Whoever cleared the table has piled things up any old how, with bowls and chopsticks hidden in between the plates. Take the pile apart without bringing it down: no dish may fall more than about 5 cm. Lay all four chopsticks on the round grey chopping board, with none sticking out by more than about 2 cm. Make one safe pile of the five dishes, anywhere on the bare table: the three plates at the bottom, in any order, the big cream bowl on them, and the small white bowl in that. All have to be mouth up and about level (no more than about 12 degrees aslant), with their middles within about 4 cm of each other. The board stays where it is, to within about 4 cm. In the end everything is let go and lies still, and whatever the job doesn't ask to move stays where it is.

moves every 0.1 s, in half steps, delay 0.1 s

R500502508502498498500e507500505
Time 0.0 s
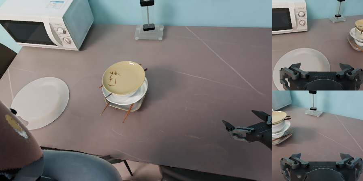C557 R566652319476559577596501530103e550623180 L343653335539559571589497454104e336621194

R499508529502492487500e524500518
R497516560506484477500e548498538
R489516592512476465500e566494557
R474514613514470457500e579488575
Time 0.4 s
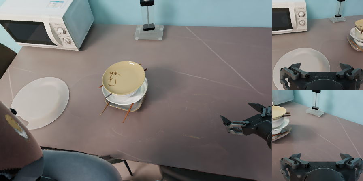C557 R565655331478560577590483539103e558621188 L343653335539559571589497454104e336621194

R453506631519460452500e589482593
R426498640527452446500e590472611
R399492637530446444500e584458623
R366488623532438445500e576446632
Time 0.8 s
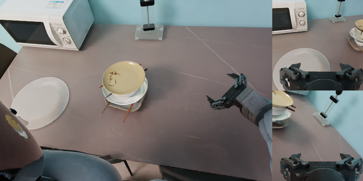C557 R551654359475554580558442557103e575615209 L343653335539559571589497454104e336621194

R343488598533432449500e562434637
R329498566532428451500e546426638
R327510532528426456500e529420633
R339522498523426461500e515416621
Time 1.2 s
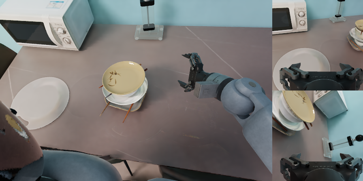C557 R516652374452547574500416554103e585601236 L343653335539559571589497454104e336621194

R360538471514432467500e502420608
R394538457509440472500e493422591
R422534453506450477500e487434572
R452532460503464483500e487452551
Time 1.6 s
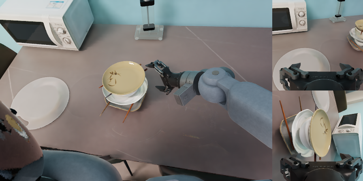C557 R491660366434555551460416538103e586587255 L343653335539559571589497454104e336621194

R475520474500480492500e491472528
R494508491499494496500e496490509
hold
hold
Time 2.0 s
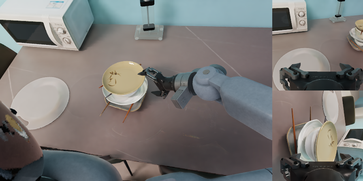C557 R488663363432557545454418534103e584582260 L343653335539559571589497454104e336621194

hold
hold
R494510503500500500460
R489520506500500500460
R489528506500500500460
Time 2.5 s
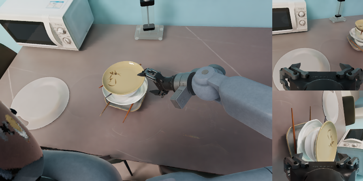C557 R487664363431557545454418534075e584581262 L343653335539559571589497454104e336621194

R489524508500500500460
R489520508498500500460
R491512508500500500470
R491510508500500500485
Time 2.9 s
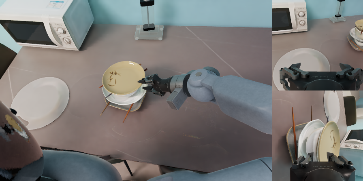C557 R484668365431557545454418533025e582579268 L343653335539559571589497454104e336621194

R491510508500500500495
R492510510
R491512508
R491510508
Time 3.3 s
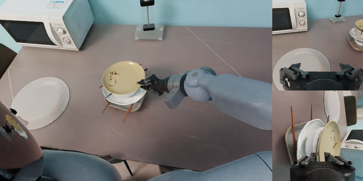C557 R482670366431557545454418533021e581579271 L343653335539559571589497454104e336621194

R495508505
R499502504500502500480
R500500502500502500480
R500500500498500500489
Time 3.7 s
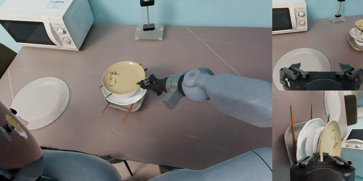C557 R482671367432557546453418533007e580578273 L343653335539559571589497454104e336621194

R498498500498500500493
R498498500500500500493
R498496500500500502493
R498496500
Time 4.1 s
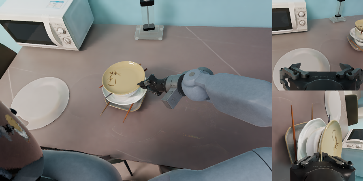C557 R482671367432558545453418534007e580578273 L343653335539559571589497454104e336621194

R500496500
R500486502
R500476502
R498470502
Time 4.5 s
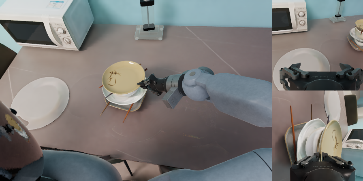C557 R482669367432557545454418534007e580578272 L343653335539559571589497454104e336621194

R498470500
R498480500
R498490500
hold
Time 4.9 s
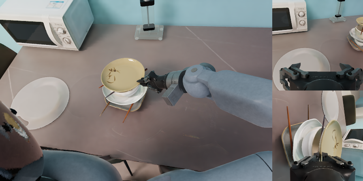C557 R482666367432557545454418534007e581578270 L343653335539559571589497454104e336621194

hold
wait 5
R516498511502508500493e506510489
R564496539506526501493e520538454
R628494564510550500493e531568413
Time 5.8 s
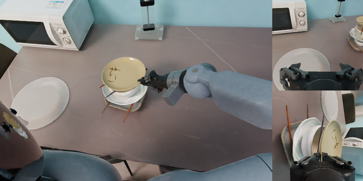C557 R487664370435556552457417536007e583582264 L343653335539559571589497454104e336621194

R685498565508568500493e529586383
R707502541504574501493e517586375
R692508513502564502494e503570387
R625508495500540502493e497542427
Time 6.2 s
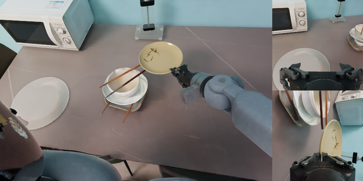C557 R527664380468553579479415549007e587595245 L343653335539559571589497454104e336621194

R550506493500516500493e498516470
R506502497
R496498501
hold
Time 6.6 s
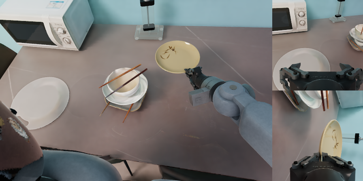C557 R533665379474553581483415550007e586599239 L343653335539559571589497454104e336621194

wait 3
R498510502e501496508
R500534508498500502493e503488526
R502568510e503480548
R508598509496502501493e502478567
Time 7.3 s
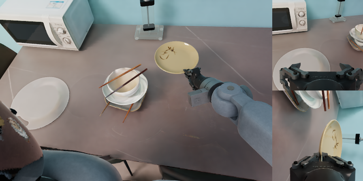C557 R533671381473552581484414549007e587597244 L343653335539559571589497454104e336621194

R509620502494504501494e499482582
R510628498e495490591
R508626488497500496493e490500589
R507614482e486508580
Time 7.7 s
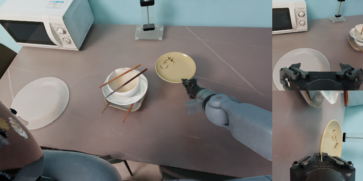C557 R533694382474552581484415550007e586595260 L343653335539559571589497454104e336621194

R505590483499498496493e487512561
R504556487e491510538
R505524495e497504515
R504506499
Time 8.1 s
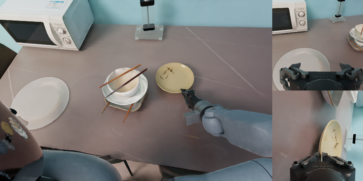C557 R533706379474553581482415550007e584596270 L343653335539559571589497454104e336621194

hold
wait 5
R498512498500506500493
R494522499500510500493
R485528495498508500493
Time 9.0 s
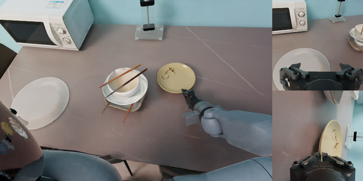C557 R534708379478553582484415551007e583597271 L343653335539559571589497454104e336621194

R487516496
R493508497
R498508498
R498506500500500500514
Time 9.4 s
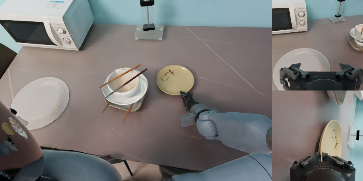C557 R532711379479553582485415551007e583598274 L343653335539559571589497454104e336621194

R500504500500500500507
R500504498500500500505
R501508496
R503502485
